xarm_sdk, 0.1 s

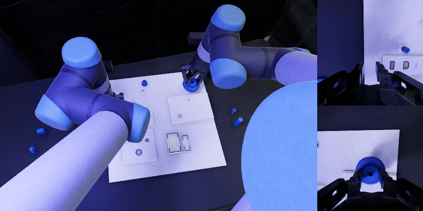R 527 -230 80, 6 14 -99, -12 -98 -14, 31. L 489 84 82, -1 1 -100, -12 -99 -1, 23. Camera 146 8 748, 43 -12 -90, -26 -97 1
right.set_servo_cartesian([527.4, -230.4, 79.6, -171.8, -2.4, -7.2])
right.set_gripper_position(309)
left.set_servo_cartesian([488.9, 84.3, 82.4, -179.7, 0.3, -6.7])
left.set_gripper_position(227)

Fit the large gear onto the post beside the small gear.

right.set_servo_cartesian([542.2, -154.5, 81.2, -167.0, -3.5, -7.4])
right.set_gripper_position(1)
left.set_servo_cartesian([475.6, 163.4, 83.0, -179.7, 0.2, -6.6])
